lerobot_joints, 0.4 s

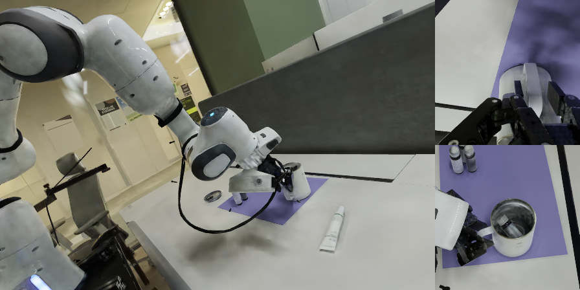R joints -47 53 27 -119 -7 189 -43, 633 -162 66, 48 13 -87, -27 96 0, 35. Camera 180 -693 407, 48 86 -19, 77 -51 -39
{"j1.pos": -46.7, "j2.pos": 52.8, "j3.pos": 27.1, "j4.pos": -118.8, "j5.pos": -6.7, "j6.pos": 188.5, "j7.pos": -42.9, "grip.pos": 40}

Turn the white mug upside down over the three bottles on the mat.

{"j1.pos": -46.6, "j2.pos": 52.9, "j3.pos": 27.0, "j4.pos": -118.7, "j5.pos": -6.6, "j6.pos": 188.6, "j7.pos": -42.9, "grip.pos": 0}
